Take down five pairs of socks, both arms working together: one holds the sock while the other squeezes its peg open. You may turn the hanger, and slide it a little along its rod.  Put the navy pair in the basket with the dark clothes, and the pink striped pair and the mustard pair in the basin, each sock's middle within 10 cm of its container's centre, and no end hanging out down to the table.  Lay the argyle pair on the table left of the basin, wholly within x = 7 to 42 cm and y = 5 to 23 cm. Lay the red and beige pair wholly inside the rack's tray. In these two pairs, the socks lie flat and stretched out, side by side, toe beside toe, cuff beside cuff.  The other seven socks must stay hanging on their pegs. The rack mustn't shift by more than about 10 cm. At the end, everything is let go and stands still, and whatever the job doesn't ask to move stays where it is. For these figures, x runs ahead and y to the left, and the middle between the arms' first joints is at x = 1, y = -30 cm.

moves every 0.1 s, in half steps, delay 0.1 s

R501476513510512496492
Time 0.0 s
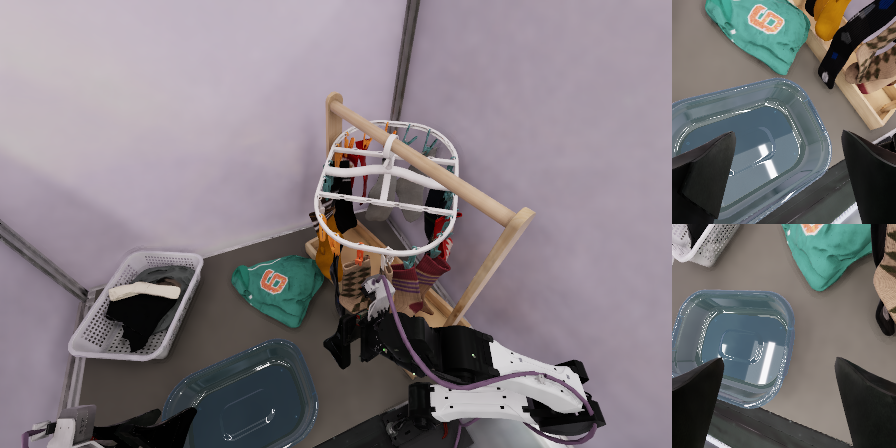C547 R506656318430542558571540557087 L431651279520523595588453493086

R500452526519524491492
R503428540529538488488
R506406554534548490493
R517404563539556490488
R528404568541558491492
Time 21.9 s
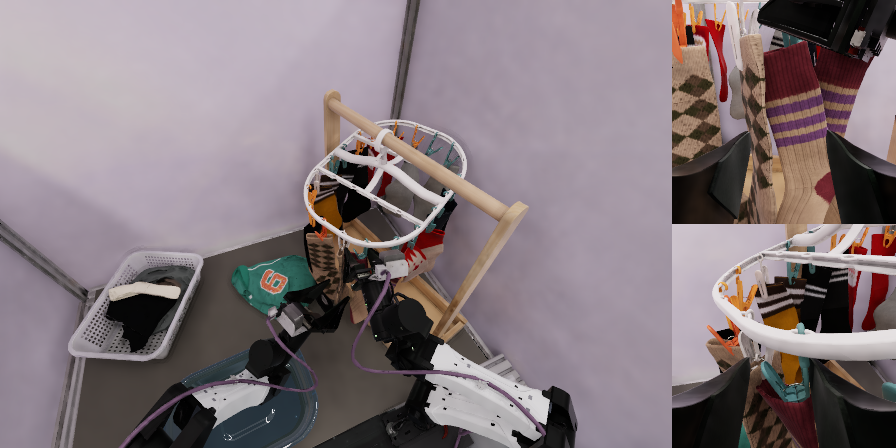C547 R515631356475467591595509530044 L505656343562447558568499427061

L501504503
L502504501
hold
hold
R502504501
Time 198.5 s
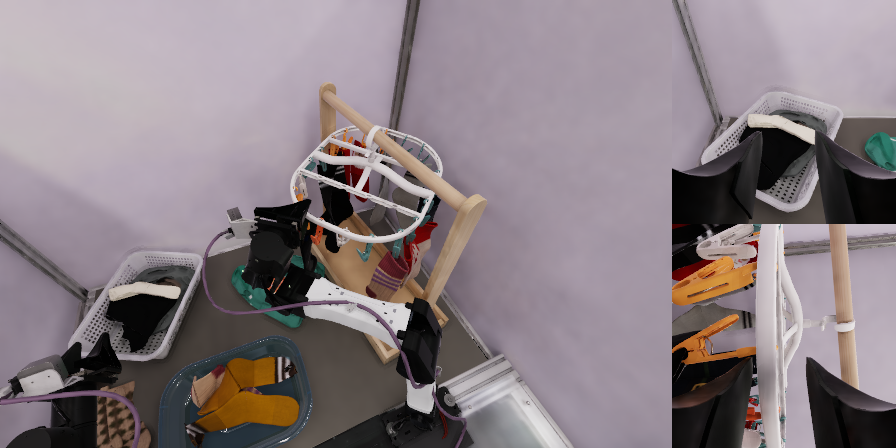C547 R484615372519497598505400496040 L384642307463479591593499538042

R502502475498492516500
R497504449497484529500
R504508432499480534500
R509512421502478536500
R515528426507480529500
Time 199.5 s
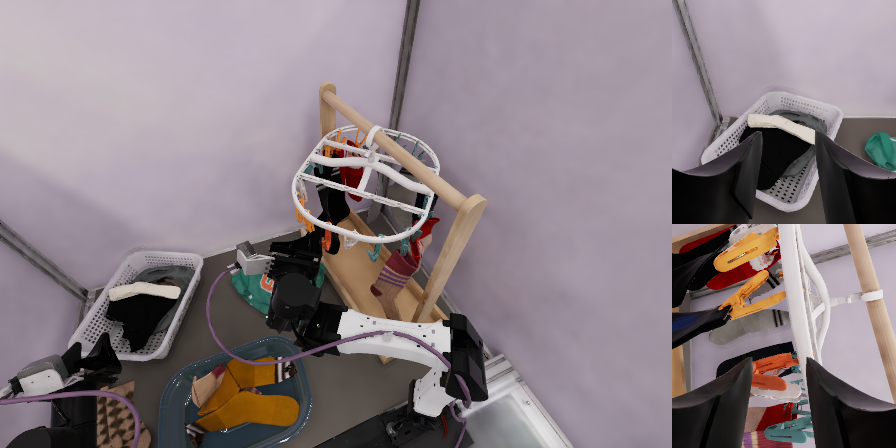C547 R490622355500496600529404496040 L384642307463479591593499538042

R518504458508476542500
R509510463507476540500
R501514466507478535500
R498526462507476529500
R498516469505482524500
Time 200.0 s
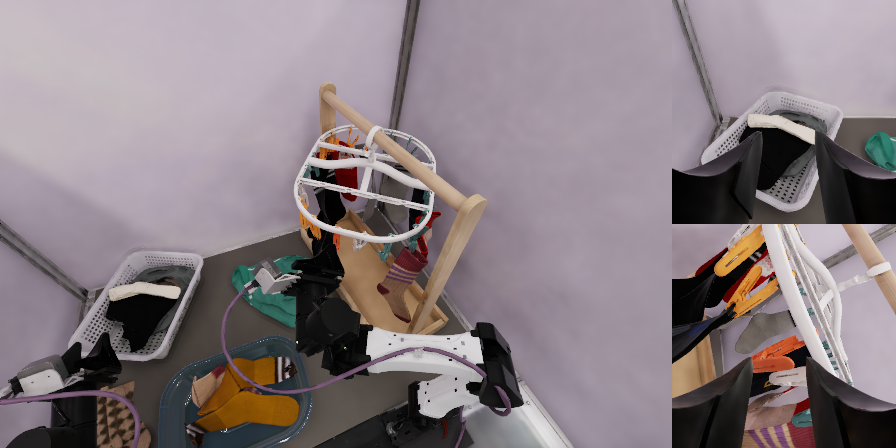C547 R496624346487490599551414498040 L384642307463479591593499538042

R502508475505484524500
R502506479503486523500
R501510477504486521500
R501510477505486519500
R498510478503486519500
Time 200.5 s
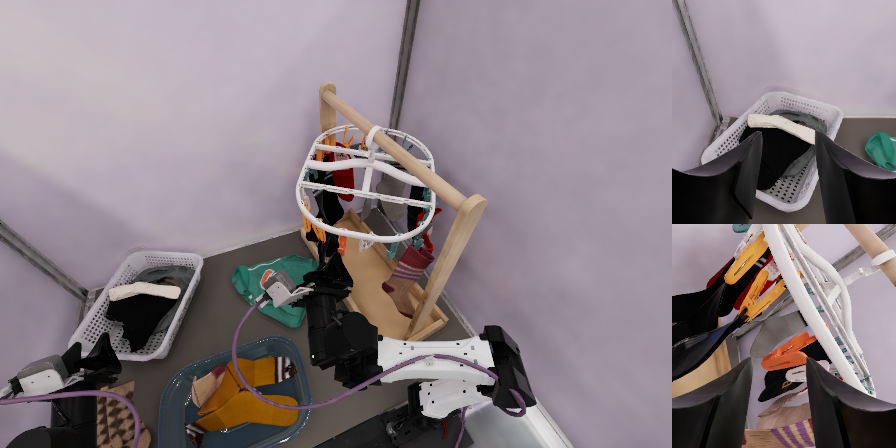C547 R498625343481486597561421500040 L384642307463479591593499538042

R498512478504486517500
R499508482503488514500
R495508485502490510500
R491506490501492507500
R489508491502494505500
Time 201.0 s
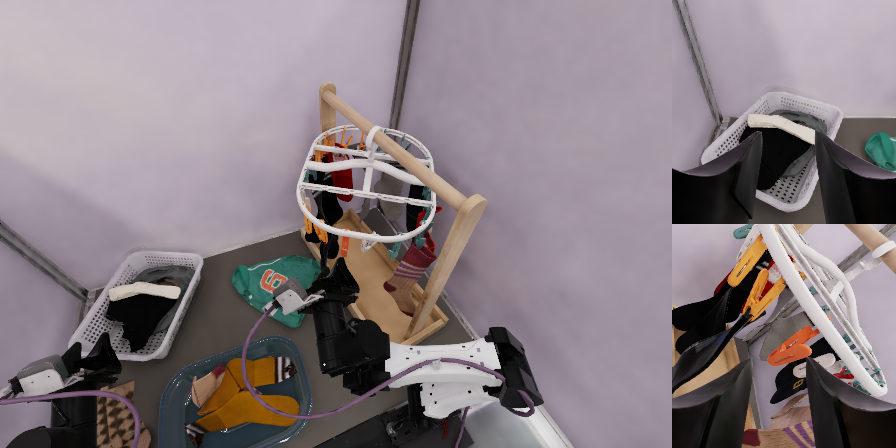C547 R500626341479483596566425502040 L384642307463479591593499538042

R486508492501494503500
R486510492502494501500
R488508493
R491506496
R494504500
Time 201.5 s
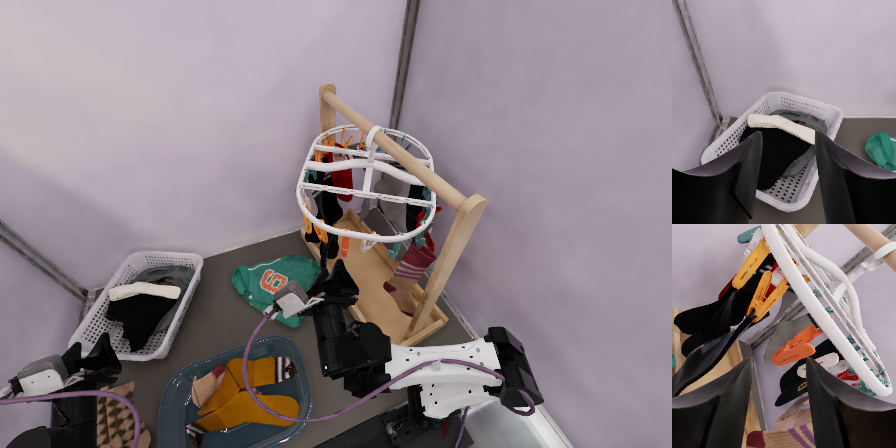C547 R499626340476482596568426503040 L384642307463479591593499538042

R496502500
R496502500
hold
hold
hold
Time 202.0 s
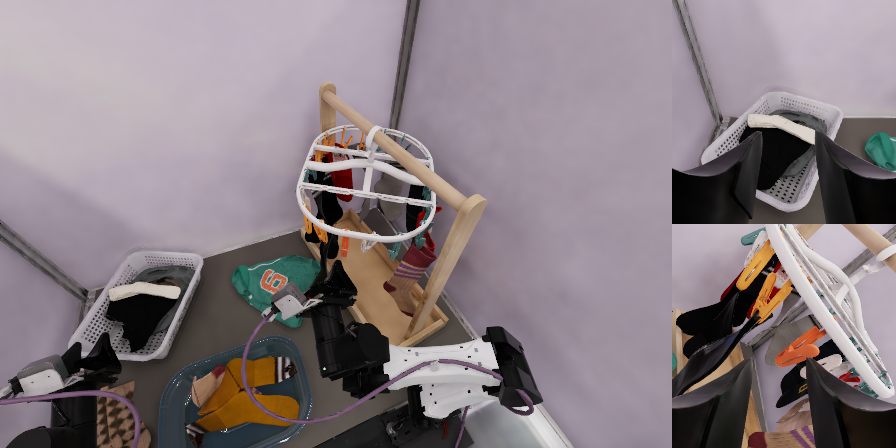C547 R498627340476482595567426503040 L384642307463479591593499538042

hold
R518502492500494515500
R537504485500488530500
R557500483499486545500
R573488485498486558500
R577480491498488562500
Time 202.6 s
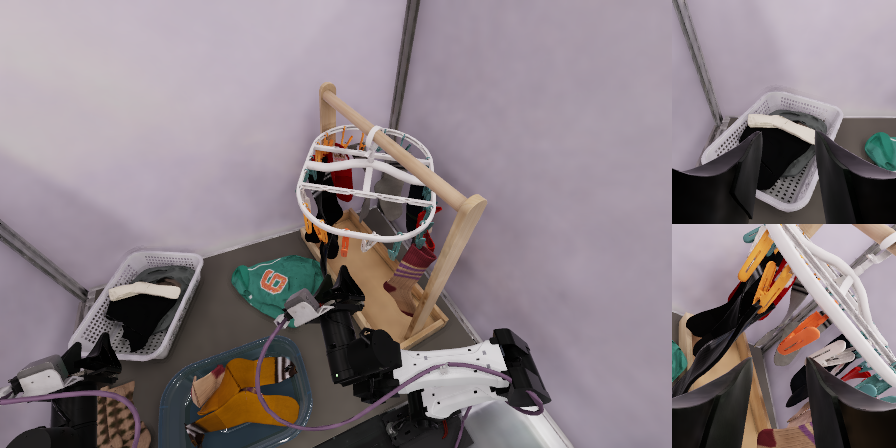C547 R503628338473480594574433507040 L384642307463479591593499538042

R572486493496486561500
R566490493496486557500
R564492492496484557500
R562492491497484555500
R562494491497486555500
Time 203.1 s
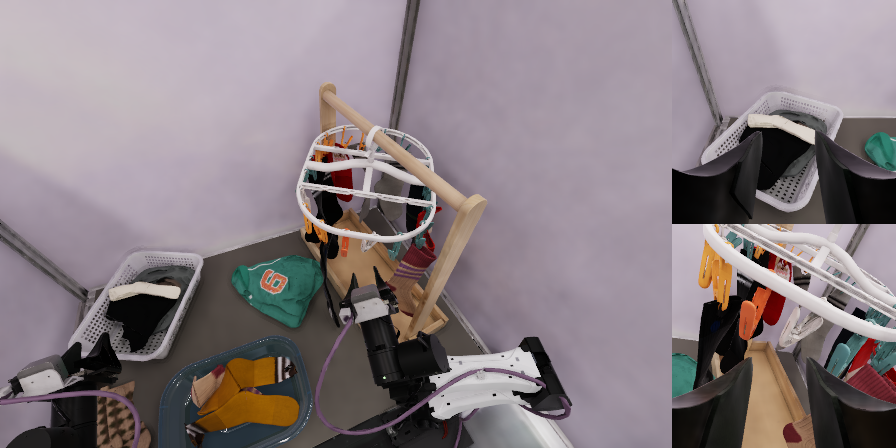C547 R521626337476471593594471515040 L384642307463479591593499538042

R556494491498486551505
R547496491499488543505
R542496494500490537500
R528494496501494524500
R521494496501494518500
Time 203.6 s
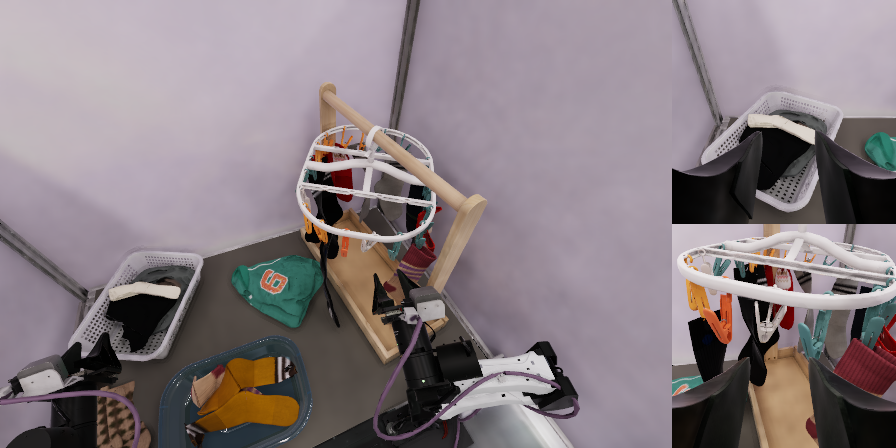C547 R531625335479467592598498521044 L384642307463479591593499538042

R517496496501494513500
R519498497502494512500
R520498498502496512500
R517498496502496512500
R514498497502496510500
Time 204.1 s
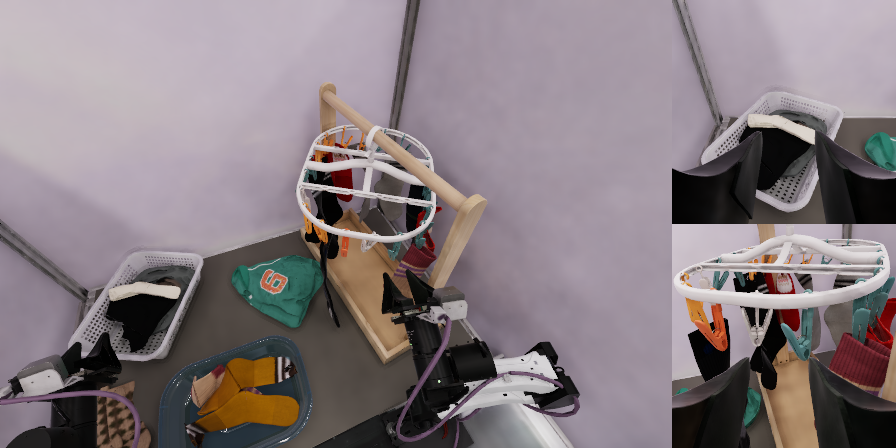C547 R535625335481465592596512525044 L384642307463479591593499538042

R514498497501498507500
R513498499
R507498499
R502502501503502493500
R498502499504502491500
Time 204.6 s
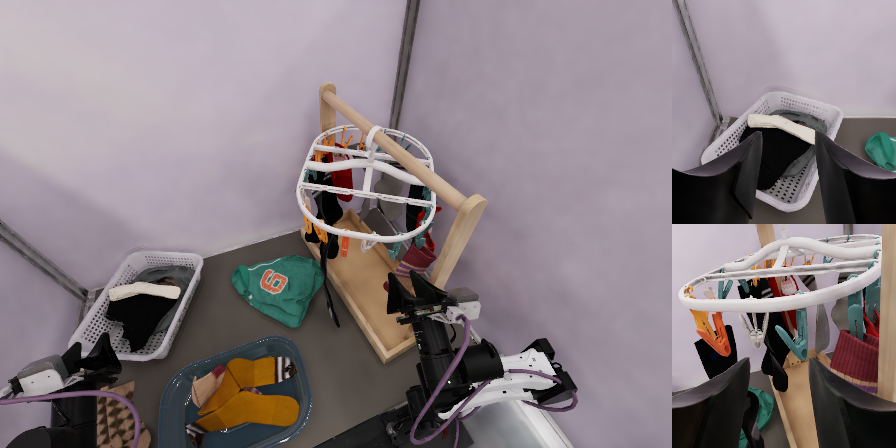C547 R538624335482464592594520527044 L384642307463479591593499538042

R496504500505502489500
R494502500505500489500
R496502500504502491500
R496500498503500493500
hold
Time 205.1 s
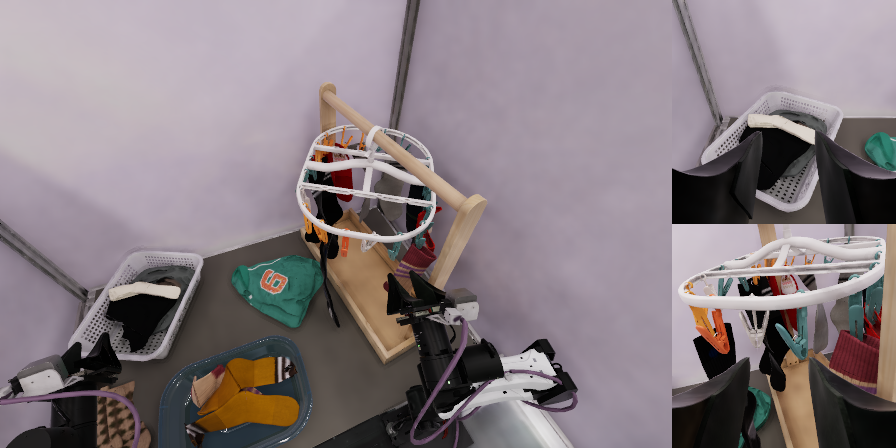C547 R537625335480464591595517527044 L384642307463479591593499538042

hold
hold
R497502512500506496500
R497504523499510493500
R498508532497512492500
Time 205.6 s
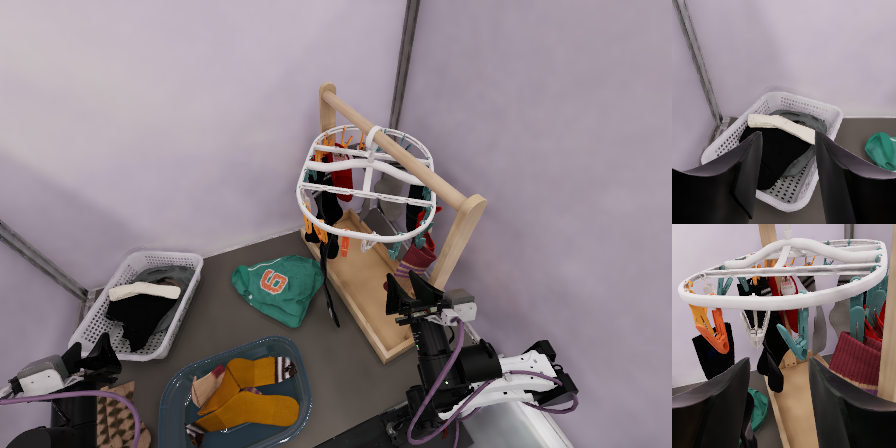C547 R538625336484463592597512522044 L384642307463479591593499538042

R491506533493508495500
R482500538494502500500
R482496542495500502500
R482492553495496507500
R475490559496490509500
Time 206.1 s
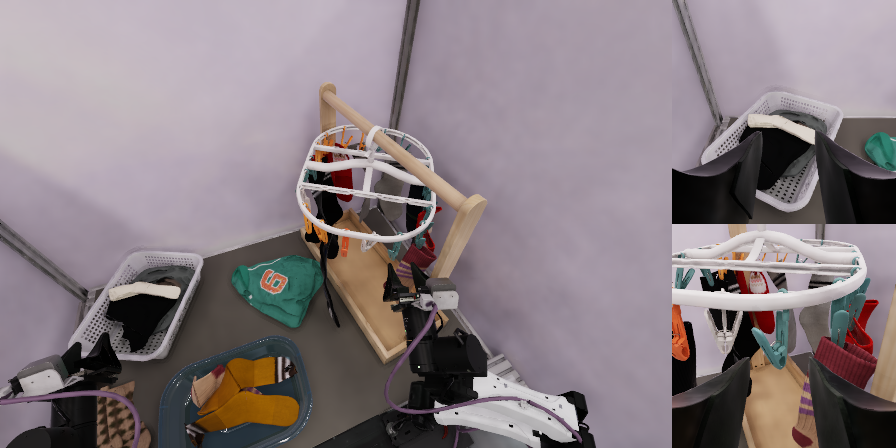C547 R539627343491466594599504511044 L384642307463479591593499538042

R472486562497486512500
R470484557498484514500
R475476533501484518488
R485464511505486519488
R498452495510490522491
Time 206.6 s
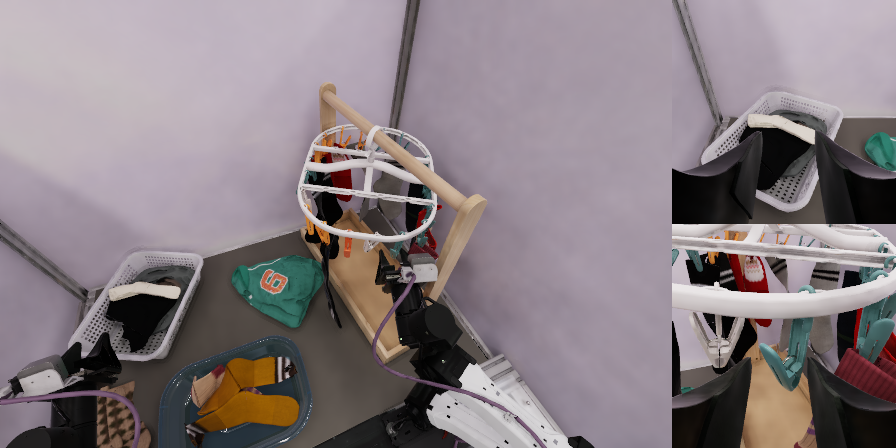C547 R534633355486473595599500514033 L384642307463479591593499538042

R509444489512496522500
R517444490512502522500
R522444490510504522500
R498448488511510520500
R472460488509514515500
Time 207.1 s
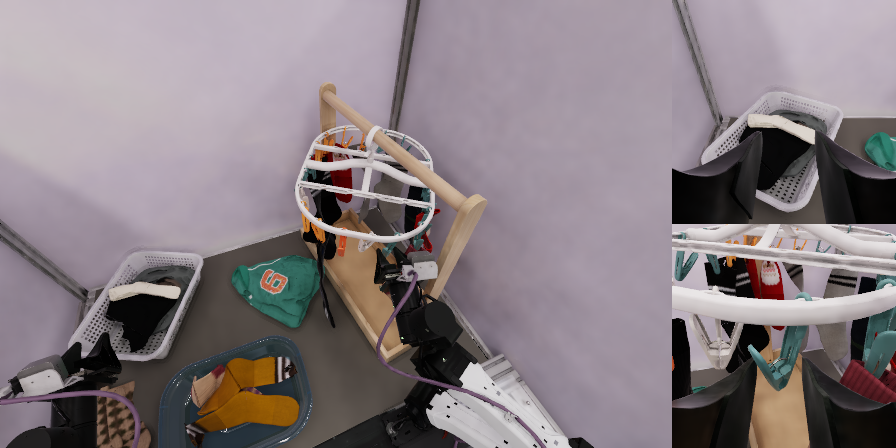C547 R533628355485469594598505518033 L384642307463479591593499538042

R451478493504518510495
R444490500501524503495
R458492506501532503495
R465486505502532505500
R468478504503530508495
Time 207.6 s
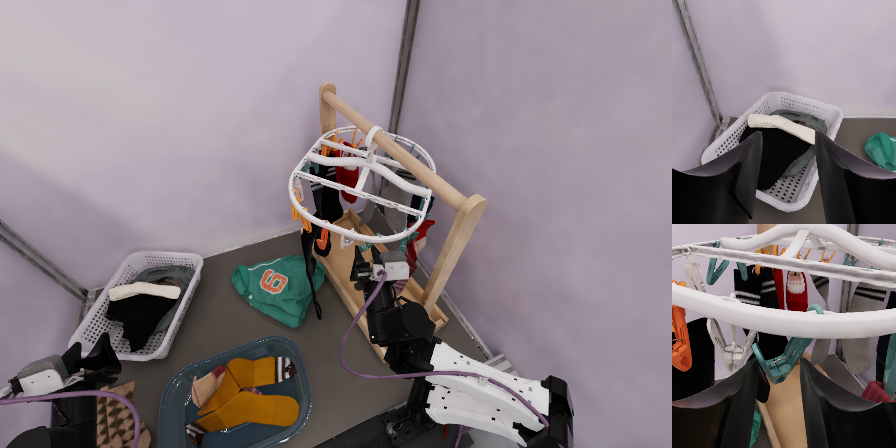C547 R518628355489469594599505514030 L384642307463479591593499538042

R468472504505526509495
R465472505505524509504
R459478509504522506500
R456480512504520506490
R454482516503518503504
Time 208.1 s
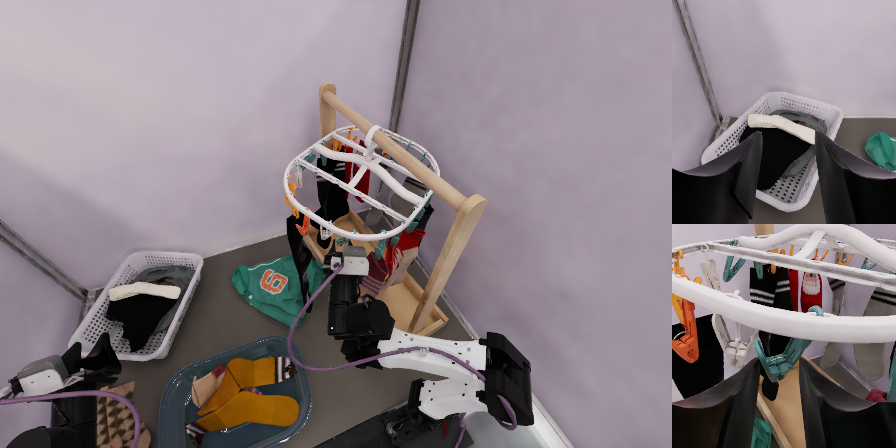C547 R505626358503468595600507499027 L384642307463479591593499538042

R462486514502516501490 L530500506502510501500
R468490515501514498495 L560504512504518502500
R473494513499512497500 L586506516504526500500
R482496508499510497500 L569510511504518500500
R480500511498508495500 L560514512503516499500
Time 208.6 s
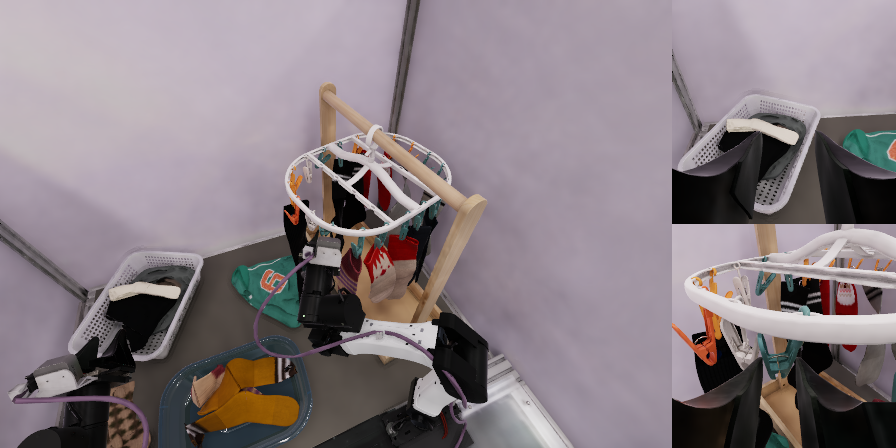C547 R497624362510466594599510493023 L394641309473478594596498527042

R477502514496508494500 L559516514504514500500
R468502519496510494500 L576514516504520502500
R472504516497508492500 L560510512506516502500
R484508508496506490519 L558506511506514502500
R497510503496504488519 L562506513508514501500
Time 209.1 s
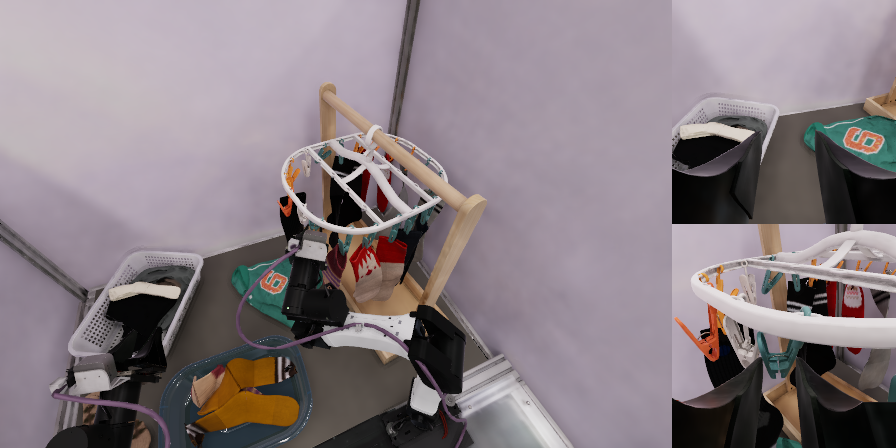C547 R491623365514466593599512490027 L409643312488476596599498512041

R500508500496502490515 L579510518508520501500
R500508500496502490500 L561510515506516500500
R496508500496502490500 L554510516506514500500
R493508501496502490500 L561506515506516500500
R490508502497502492500 L580506516508520501500
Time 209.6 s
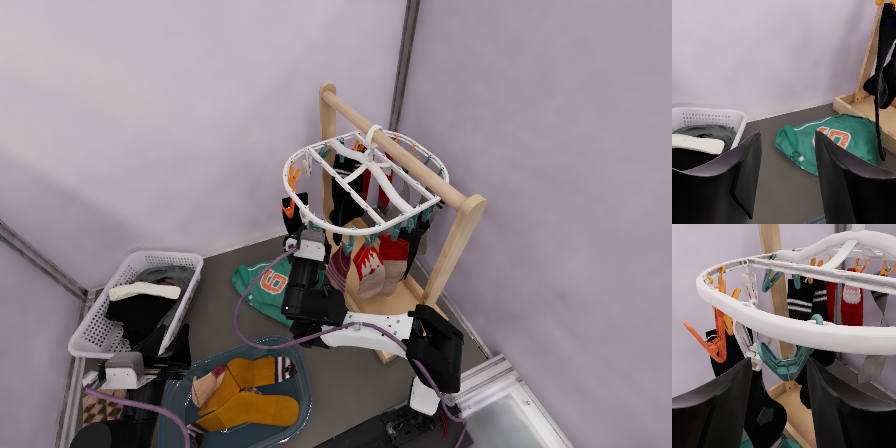C547 R491623365514466593599511489041 L422644315501475597600497498041

R490508502496500494500 L564504512508518501500
R486510486496496494500 L562506513508516501500
R487510469496490494500 L562506513509516499500
R486512455495486491500 L583504515511522500500
R489512459495488491500 L567506511508518501500
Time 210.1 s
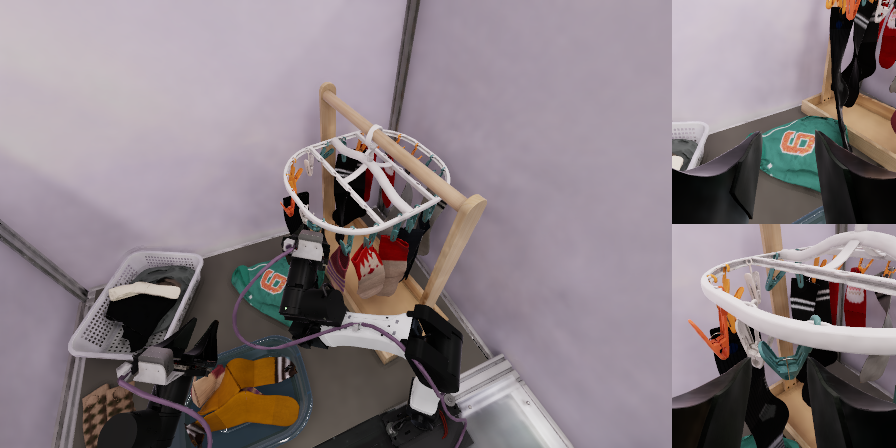C547 R489623363512466593599510491041 L439645319517472594598498481041

R502512460497488492500 L563504511509516499500
R509514463496490494500 L567500511512518498500
R513520458497488492500 L585500514512524498500
R509516463496490494500 L567500511509518499500
R521516470498488495500 L565488510513514499506
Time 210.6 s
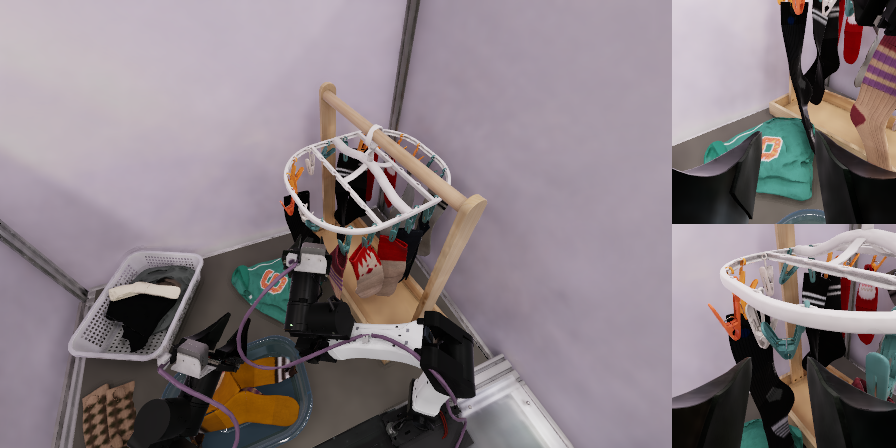C547 R490623356504467594600509499041 L454650322529473592595498469041

R530516476499488497500 L570474509517512496506
R539520473499486497500 L586474516519514495505
R527512477500486500500 L564472513518508494500
R521514476503482499500 L558466516518502492507
R517518479503476497500 L558460517519496491506
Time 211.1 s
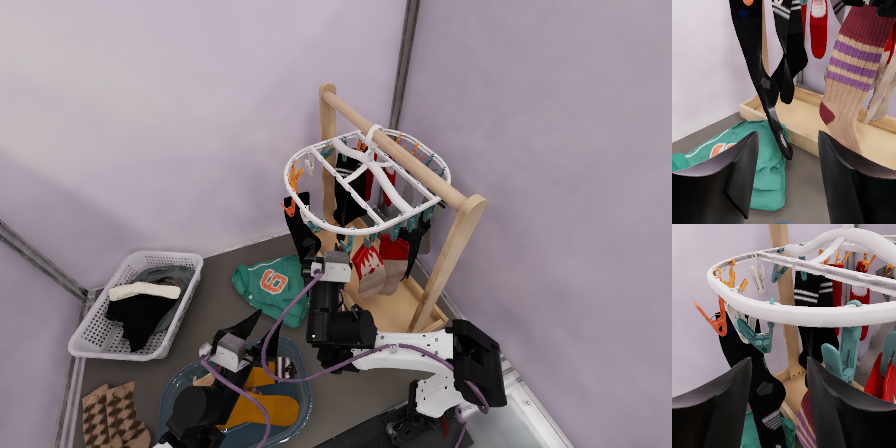C547 R499623353502467594599512502041 L468653325538471588592500460048

R523522477504470495500 L575460523522496490505
R515514480503474497500 L557470519516496492500
R512512481503470497500 L552474520516494492506
R508520482502468494500 L552470521517492490506
R508534482503464488500 L566468523517494490505
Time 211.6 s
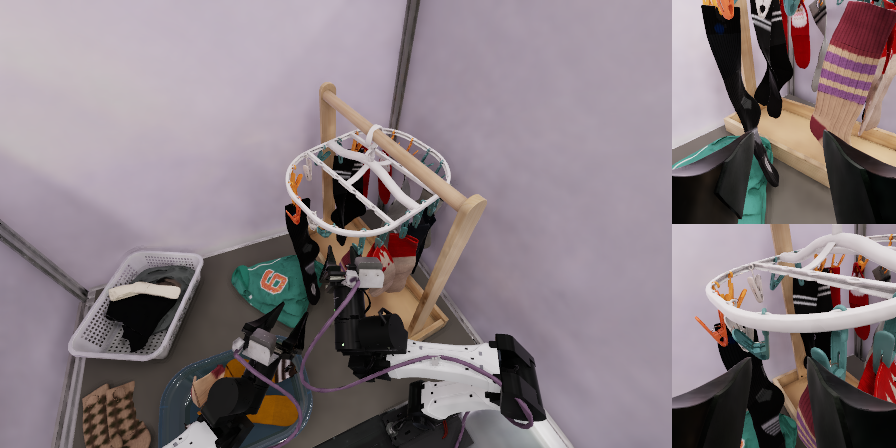C547 R507623348490465593598515516041 L482652330537465586592501460059

R506530485502468490500 L556478517514494493500
R498532488502472490500 L544480514514494493507
R487538490499472487505 L534474512512494492506
R482544492498474484500 L536476513512494492500
R484542491497478486500 L533482509509496493500
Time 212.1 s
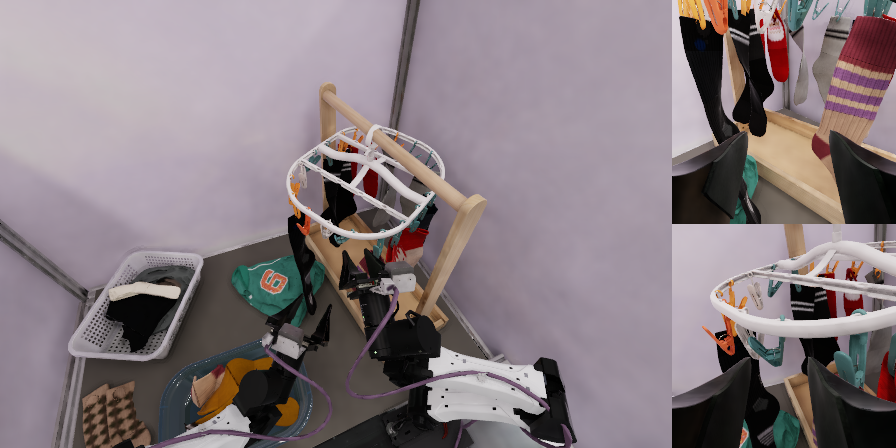C547 R514622346479462590594517529045 L494652334535460585592501462066

R483538493498480488500 L527484507509496495500
R483536493498482490500 L521486507508498497500
R484538498498484490500 L517484505508498497500
R486536496497486492500 L518486503506498496500
R489534495497488492500 L521488502506498496500
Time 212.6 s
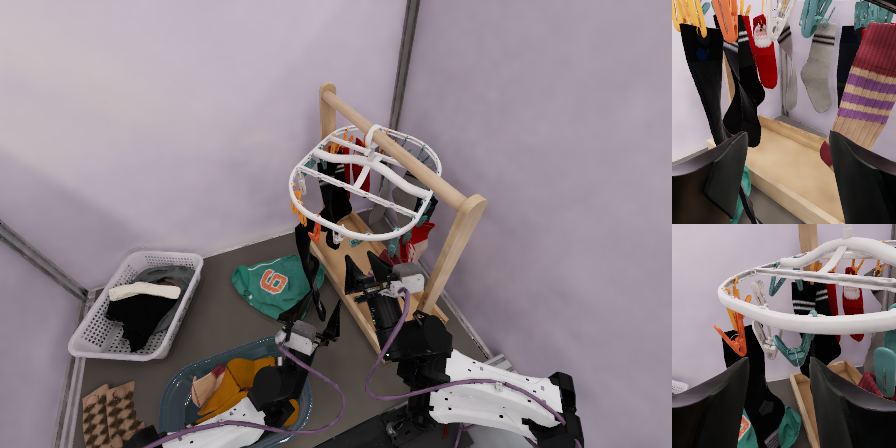C547 R516622345473462588592516536046 L498652336534458584593501463066

R489532495497488492500 L521490502506500496500
R488532497497490492500 L516490502
R487532499498492495500 L509490499
R485530500498494495500 L505488498
R485530500498494495500 L503488497
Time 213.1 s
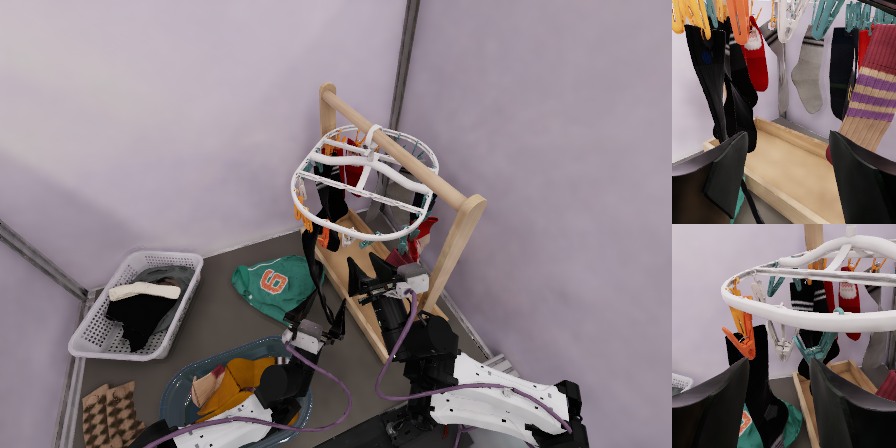C547 R517623344469462587591515539046 L500652337534457584593500463066

R487526501498496495500 L503488497
R487526501498496495500 L505490498
R489522500 L505492498
R494514500 L503496497
R498504499
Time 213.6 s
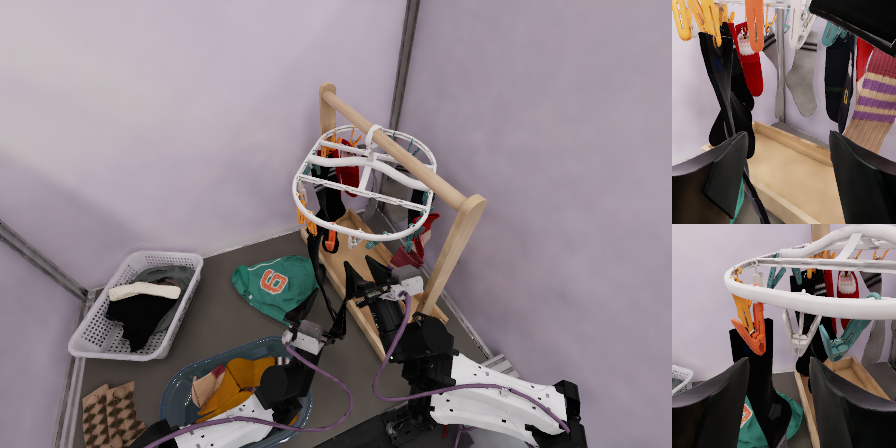C547 R515626344466463587590513541046 L501651336533455583593500463066

hold
hold
hold
hold
hold
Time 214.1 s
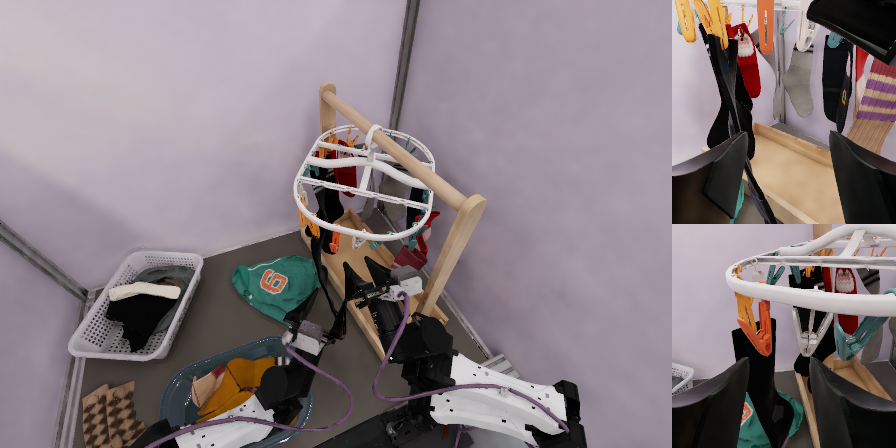C547 R515626344466463587590513541046 L501650336533455583593500463066

hold
hold
hold
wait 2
R530498491499504502500
R558498481499508502500
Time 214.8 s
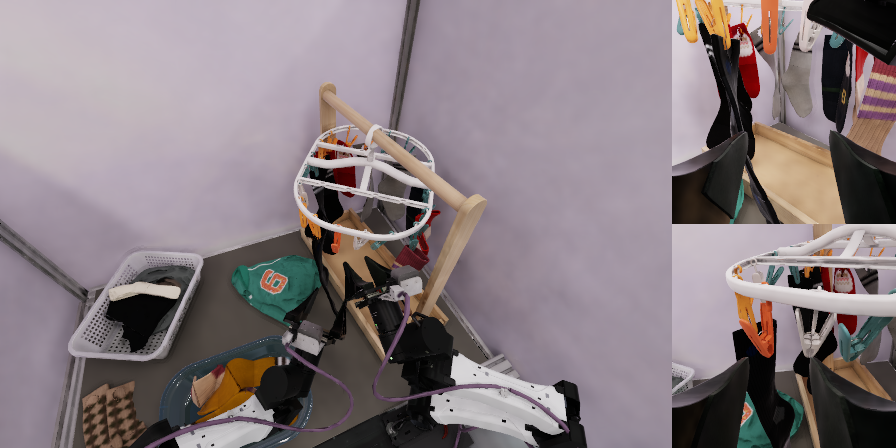C547 R515626344466463587590513541046 L501650336533455583593500463066

R555500482499508502500
R562504482497512497500 L498474510495498502492
R558510485496514494500 L493444521492498503492
R551518487494512489500 L492432525490498504493
R540516493496512490500 L483406525490498502490
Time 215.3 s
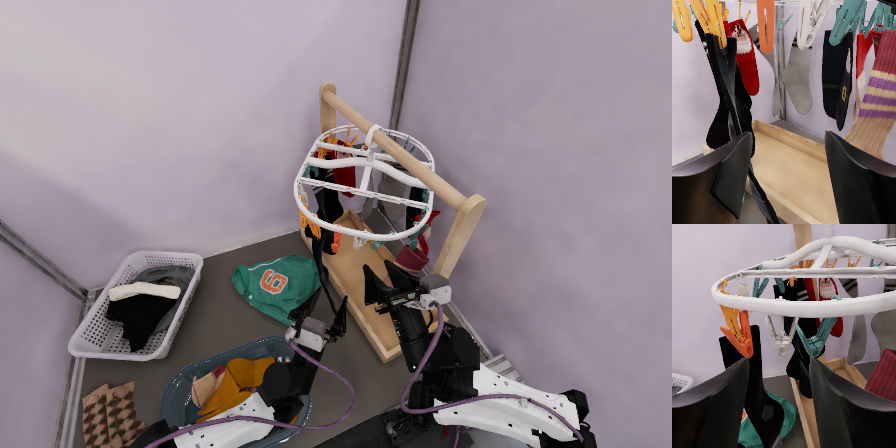C547 R527624339471460587591518538046 L502648338534458584593501463058

R522516500496510490500 L478406526490500502491
R502518505495508487500 L477420529488498504494
R498518504496504490500 L484452524488500504500
R497514503496504490500 L490466518487502505491
R497514503497504492500 L490472513490502504491
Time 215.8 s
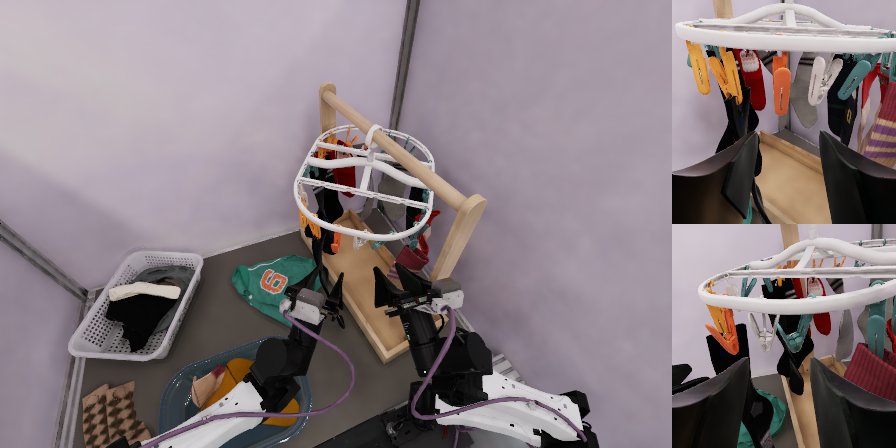C547 R531624339473461588592517536046 L500634342533460586594500465048

R497510503499502493500 L488462514492502503493
R497508503 L482454512
R497504501 L484454508496502498500
L482454506
L483454504
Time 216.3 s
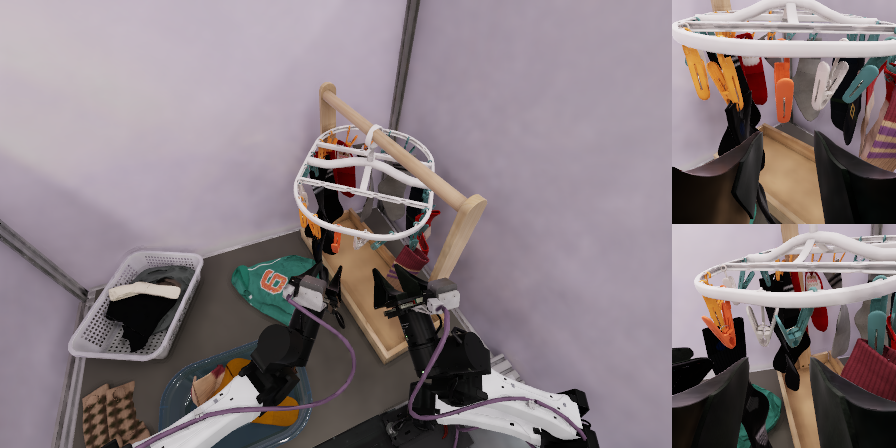C547 R530626339472463589593514535046 L501632344534466588594502465040

L483454504499502497500
L481452503
L482458501
L483464499
L484470498
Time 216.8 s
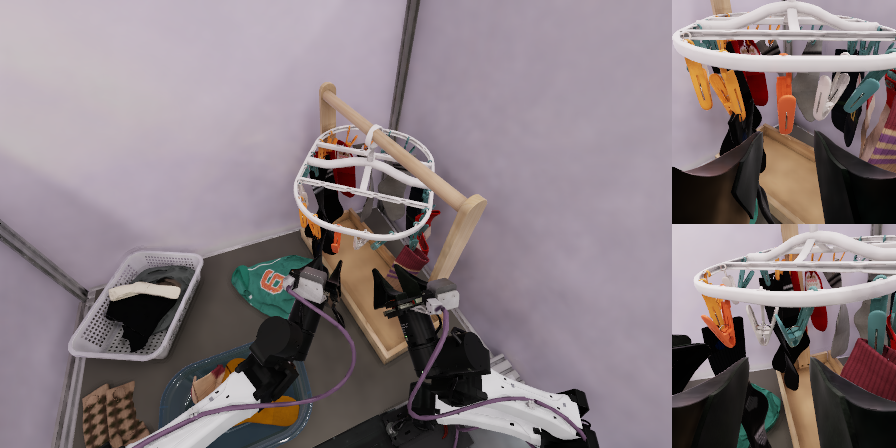C547 R530626339472463589593514535046 L501629345534468588594502465040

L484468498
L484466496502502494500
L490470494
L495484496
hold
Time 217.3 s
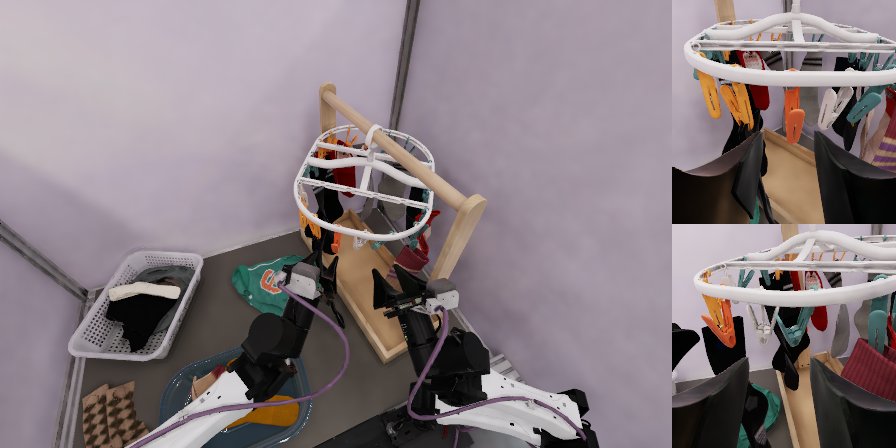C547 R530626339472463589593514535046 L498624345534466588593500464040

L503512503
L503512503
L503512503
L503512503
L503510503
L503510503
L503510503
L503510503
L503510503
L501510503
L503510503
L503510503
L501510503
L501508503
